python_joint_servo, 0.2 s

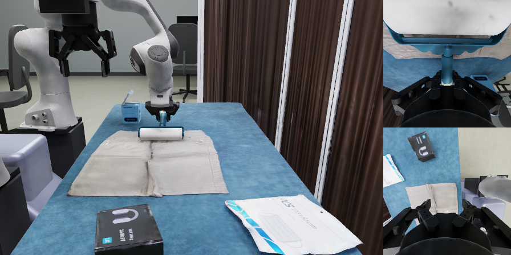R joints -1 -41 -1 -154 -1 112 46, 327 -262 311, 0 -1 -100, -100 3 0, 85. L joints -24 18 9 -137 41 134 -9, 444 217 56, -4 55 -84, -100 -6 1, 28. Camera 596 -967 430, -3 94 -33, 100 3 0
right.servo_j([-0.015, -0.722, -0.009, -2.686, -0.019, 1.963, 0.800])
right.gripper.move(0.085)
left.servo_j([-0.424, 0.316, 0.149, -2.384, 0.720, 2.336, -0.155])
left.gripper.move(0.028)

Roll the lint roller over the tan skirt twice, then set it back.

left.servo_j([-0.387, 0.259, 0.185, -2.467, 0.778, 2.406, -0.134])
left.gripper.move(0.000)
